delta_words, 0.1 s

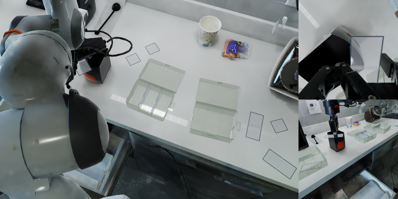R -252 832 568, -2 100 -1, -85 -2 -52, 50. Camera 962, 0 89 45, 100 0 0

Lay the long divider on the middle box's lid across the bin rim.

R right 5 up 3 away 3 cw 1 tipright 1 close 41
